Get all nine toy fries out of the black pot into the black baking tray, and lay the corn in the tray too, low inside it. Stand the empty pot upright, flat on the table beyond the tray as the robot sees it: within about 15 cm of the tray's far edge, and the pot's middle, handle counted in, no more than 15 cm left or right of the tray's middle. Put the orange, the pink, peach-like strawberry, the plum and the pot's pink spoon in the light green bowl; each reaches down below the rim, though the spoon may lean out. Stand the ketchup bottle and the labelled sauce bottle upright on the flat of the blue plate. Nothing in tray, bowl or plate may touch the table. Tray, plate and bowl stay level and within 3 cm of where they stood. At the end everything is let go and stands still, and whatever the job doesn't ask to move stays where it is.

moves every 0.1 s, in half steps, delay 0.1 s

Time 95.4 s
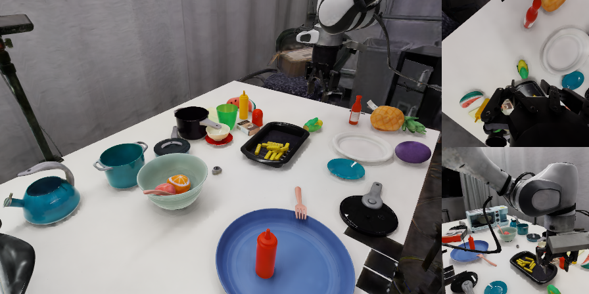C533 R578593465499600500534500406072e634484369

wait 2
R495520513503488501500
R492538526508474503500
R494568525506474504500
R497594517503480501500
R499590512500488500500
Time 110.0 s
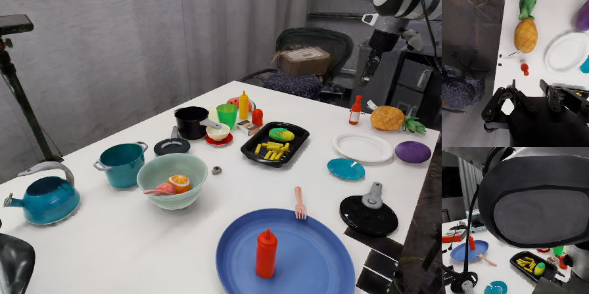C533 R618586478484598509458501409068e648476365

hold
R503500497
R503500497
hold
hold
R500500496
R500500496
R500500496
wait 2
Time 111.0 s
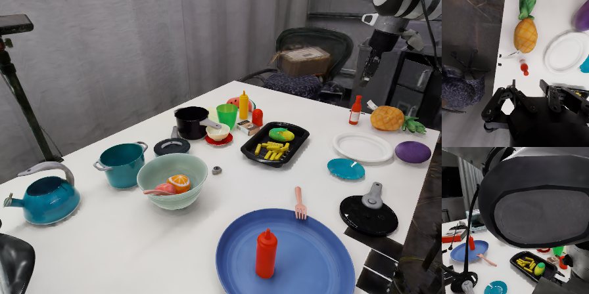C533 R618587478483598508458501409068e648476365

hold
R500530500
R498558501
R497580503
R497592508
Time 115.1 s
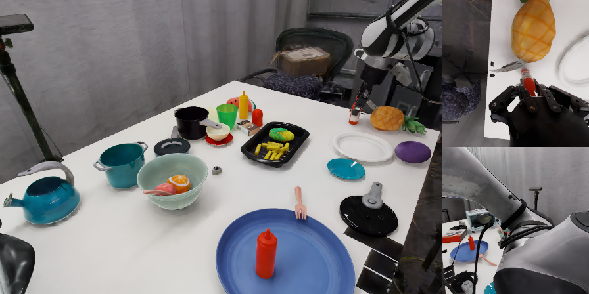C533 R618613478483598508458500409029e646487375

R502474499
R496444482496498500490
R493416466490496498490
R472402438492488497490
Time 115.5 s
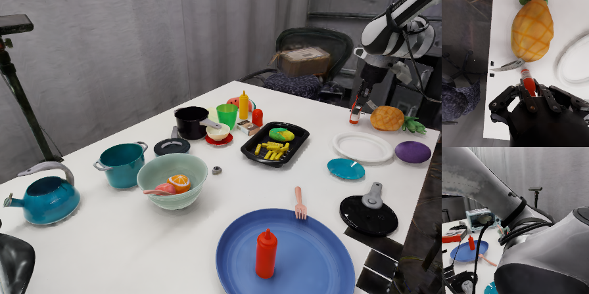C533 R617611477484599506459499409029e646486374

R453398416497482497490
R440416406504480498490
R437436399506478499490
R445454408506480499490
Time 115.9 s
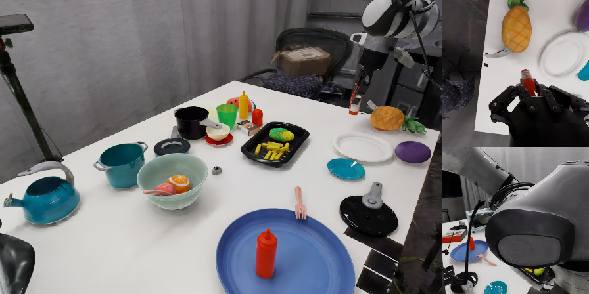C533 R610598469485599503466497406029e645478366

R450466415509482500490
R453472420512482501490
R452476423512482501490
R452480419509480500490
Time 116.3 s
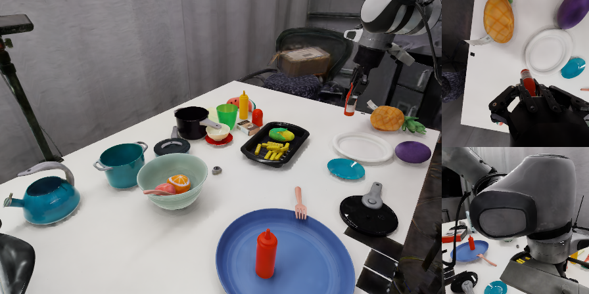C533 R601594457485599503474499403029e643471358

R451482417507480501490
R450482415507480501490
R467484436507484501490
R467486436505486502490
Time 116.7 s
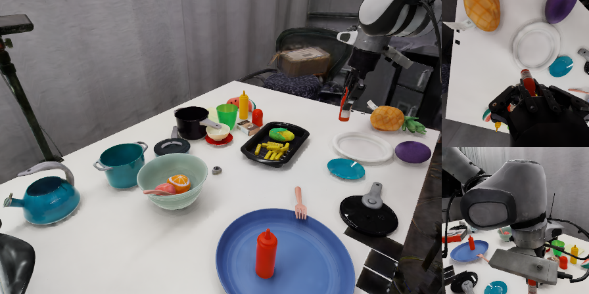C533 R592593445485599502483499401029e642468352

R463488433505484502490
R455488426506482504490
R465488441506486504490
R461488439506486504490
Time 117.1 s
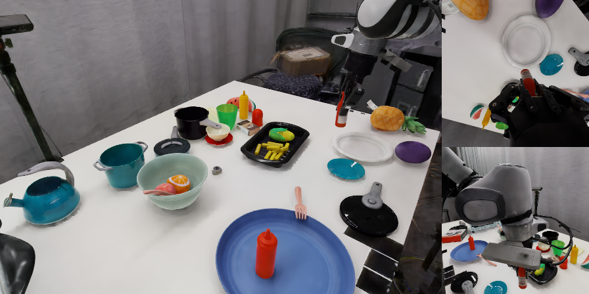C533 R586593435486599500490498401029e641466347

R459488435506486504490
R453490425506484504490
R462490440507488506490
R460490437505488506490
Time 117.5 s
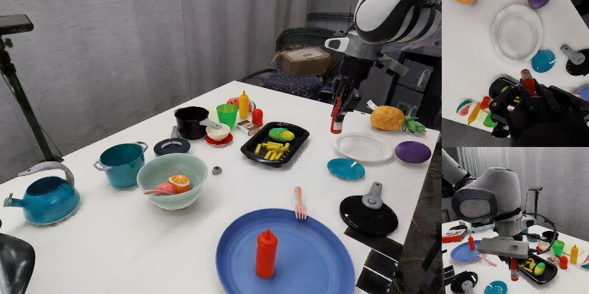C533 R580593426486599499497498400029e640464344

R459488433505488506490
R451490426503486507490
R460488441505490506490
R457488440505488506490
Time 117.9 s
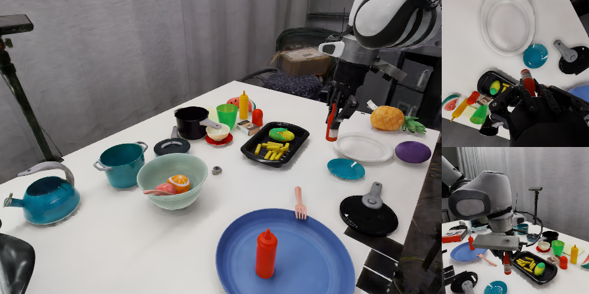C533 R573594416486599498504498400029e639463340

R456488437505488506490
R449490427503488507490
R460490441503490507490
R459490439502490505490
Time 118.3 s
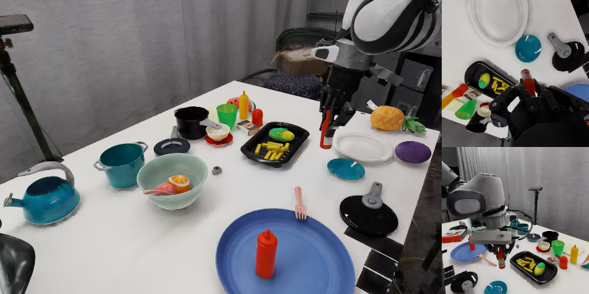C533 R567594407486599496512498401029e638462337

R456490437504490505490
R450490428505488506490
R459488444505492506490
R459488439505490506490
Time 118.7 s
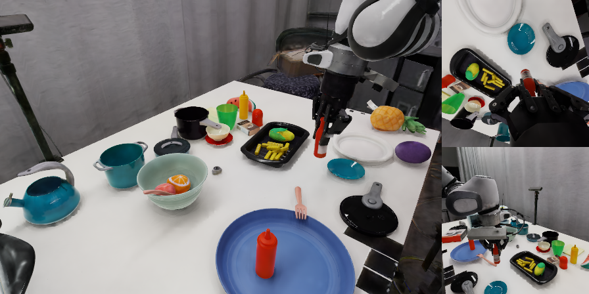C533 R560594397486599495519498402029e637461335

R458490438502490505490
R450490428502488505490
R460490446503492507490
R458492442503492507490
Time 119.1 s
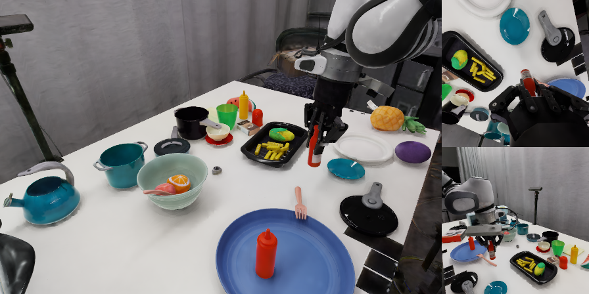C533 R554594388487599494527497404029e635461332

R457492438505490506490
R450494428504486505490
R460494446504490505490
R457496445504490505490
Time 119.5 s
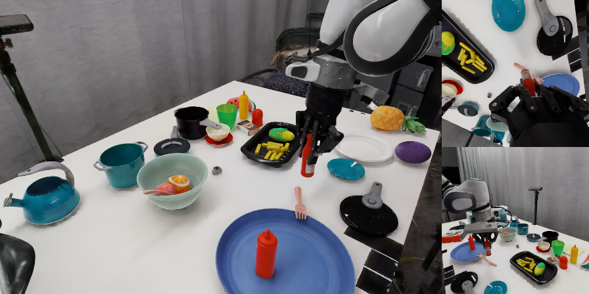C533 R547594378487599492533497406029e634461331

R455498444505488506490
R447500436505486506490
R458502451504490505490
R454506448504490505490
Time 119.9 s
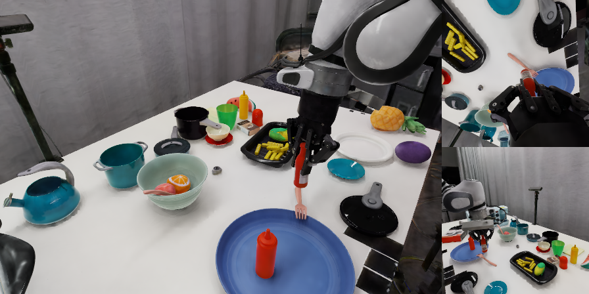C533 R541594368487599492540498408029e633461329

R449510446502488505490
R439512438502486505490
R447510452501490506490
R442512450501490506490
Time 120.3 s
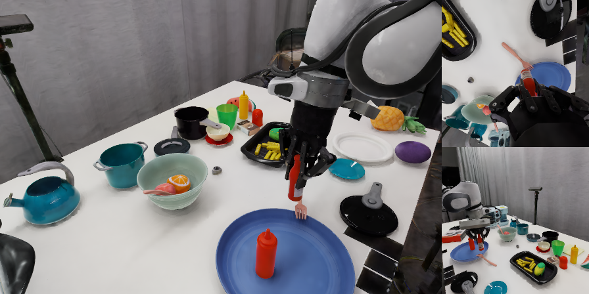C533 R536596359488599492547498412029e630462328

R438514447501490506490
R432516437501488508490
R431528435500486509490
R437534443499488507490
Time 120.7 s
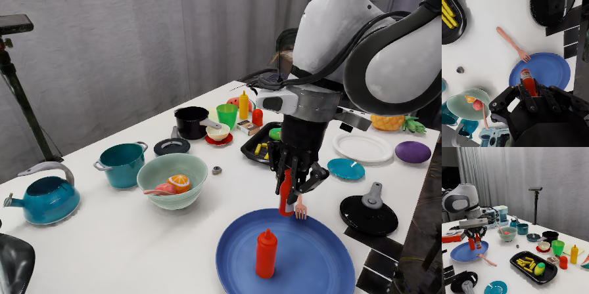C533 R530598350488599491553499415029e627463330

R445538457499490507490
R455530474499494507490
R464530488499498507490
R472528497499500507490
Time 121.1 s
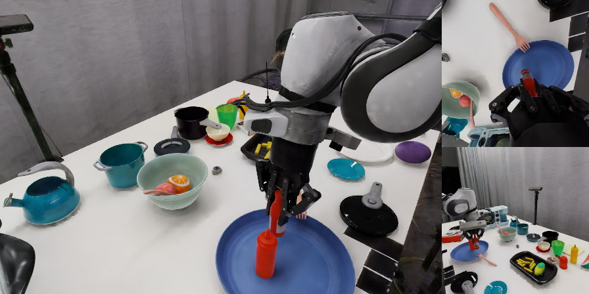C533 R525603343488599490558499418029e621466332

R477526502501502506490
R478522501
R478520501
R478512499501502506490
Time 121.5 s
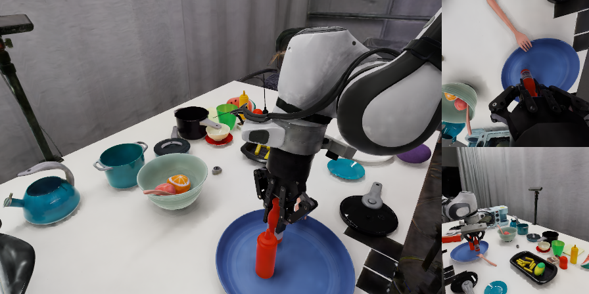C533 R525607342488599490558499419029e619468334

R478512501500502504490
R479512503500502504490
R479514503499502507490
R481510502499502507490
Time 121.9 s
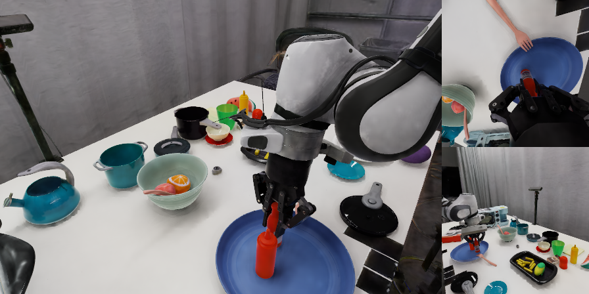C533 R524610342488599489558498419029e617469335

R481506502501502506490
R483502501501502506490
R483502501
R483502501501502506524
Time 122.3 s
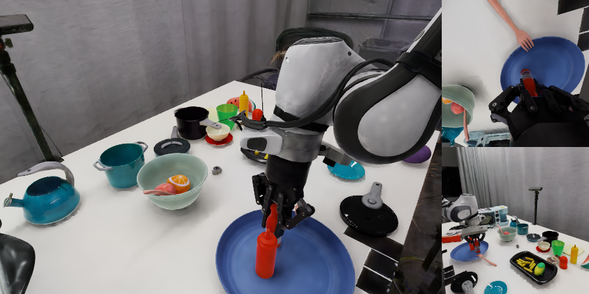C533 R524610342488599489558498419029e617470336

R483502501501502506524
R487502501500502504524
R492502501499502503518
R495498502500502500508
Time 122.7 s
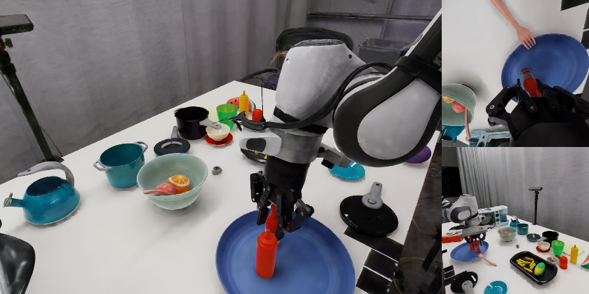C533 R523611342486598489557499418049e616470336

R496496502
R498496501
hold
hold
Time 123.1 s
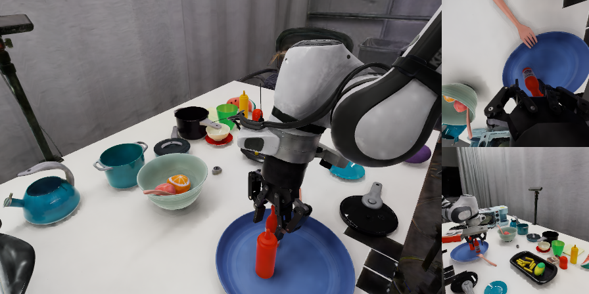C533 R521611343485598489557500418054e616471336

R504498500
R504498500
R504498500
R504498500
R504498500
R504498500
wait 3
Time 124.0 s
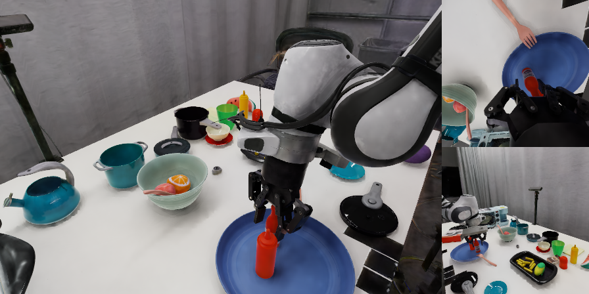C533 R522611342486598489557499418054e616471336

hold
R502482499
R502466499
R517432499498502496500
R533402496495504494500
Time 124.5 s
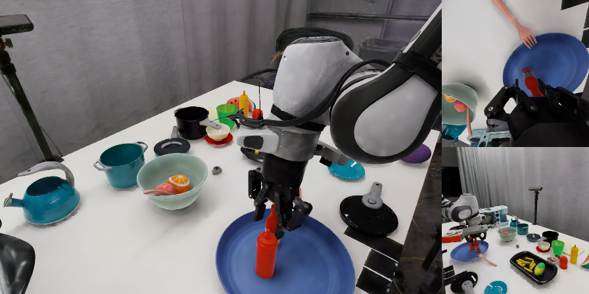C533 R522609343486599490557499418054e617469335

R562394516495512494500
R587396542496514495500
R602426555499514498500
R609454556500514500500
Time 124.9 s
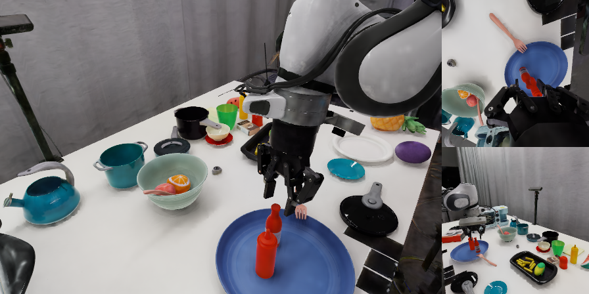C533 R528595346490599488551495414054e626463329

R606474549500512500500
R579488530500508500500
R574490532500508500500
R576488536500508500500
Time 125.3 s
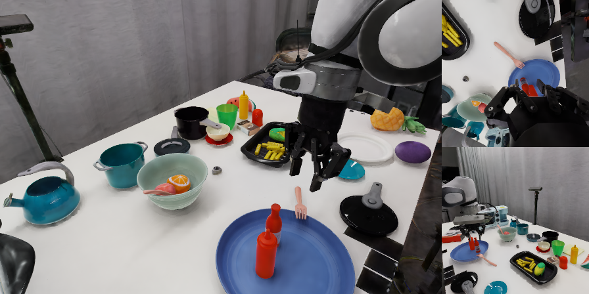C533 R540590354490599490544495411054e635459322

R584486545500510500500
R567488536498508501500
R569490537499508503533
R573492539501508502533
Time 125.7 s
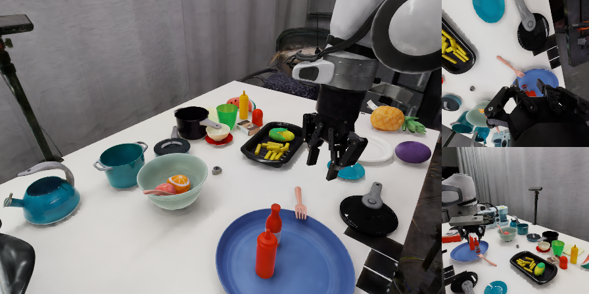C533 R550588361491599491539495408055e640457318

R584492545500510500532
R569494535501508502522
R569494537501508502513
R572494538501508502500
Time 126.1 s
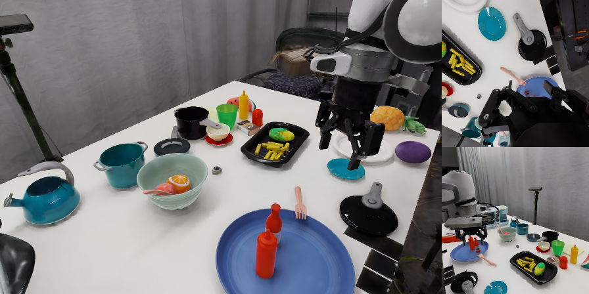C533 R560587367492599492534495406085e644457315

R582496544500510500500
R567496536498508501500
R569498537500506500500
R573498539502506499500
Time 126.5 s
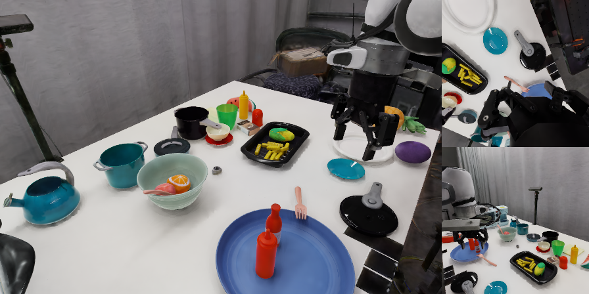C533 R569586374493599492528495404087e647456313

R582500546502506499500
R572500538504504498500
R576500542504506498500
R579502543504508498500
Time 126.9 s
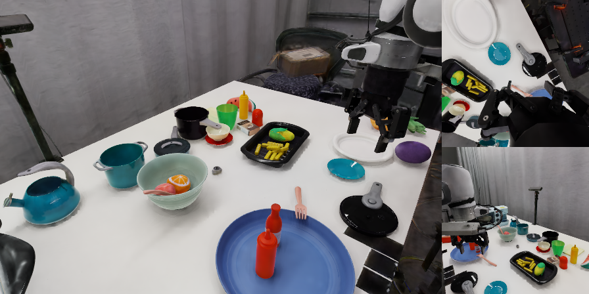C533 R579586380493600493523495403087e649456311

R586502549504508498500
R570502538
R573502539502506499500
R575502540502508499500
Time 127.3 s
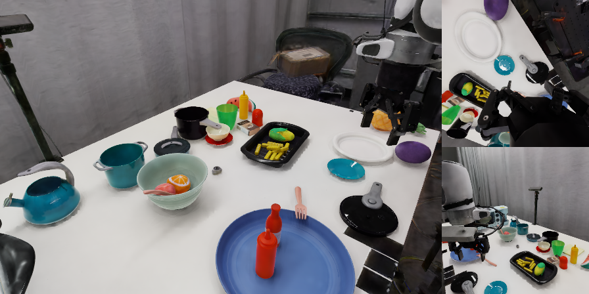C533 R589586387494600494517496402087e651456311

R585502547501510497500
R569502537502506499500
R570502538502506499500
R574502541504506498500
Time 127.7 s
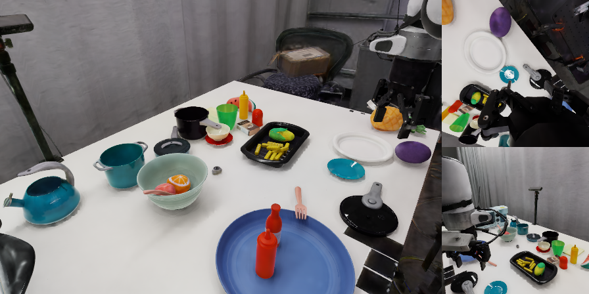C533 R599586393494600495510496401087e652456311

R583502548503508497500
R568504537
R568504539502506499500
R570504543502506499500
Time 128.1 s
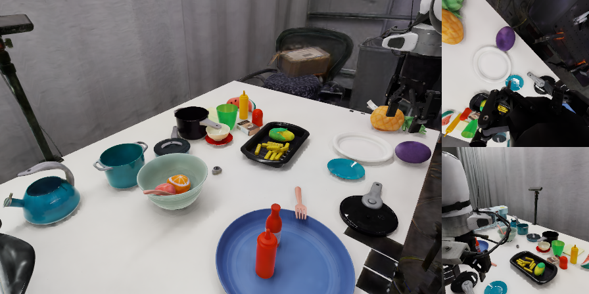C533 R609586399495600496504496400087e653456312

R580504549502508499500
R564504544
R564504548502506499500
R567506551501506497500
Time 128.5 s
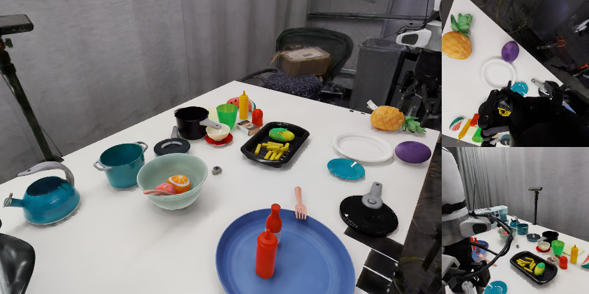C533 R619585405496600498498497400087e654456313

R574508556501508497500
R562510549499506498500
R551520549502504499500
R539526548504502500500
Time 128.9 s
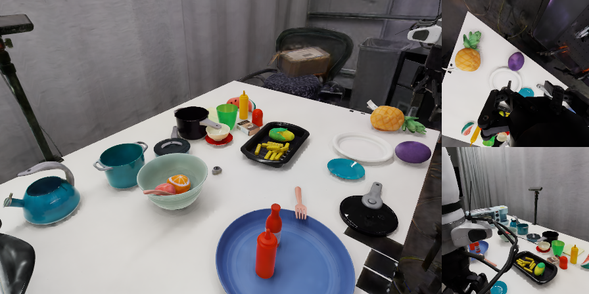C533 R628585411497600499492499400087e655456315

R533530549506502499500
R529532548507500501500
R525530546507500501500
R523526540507498501500
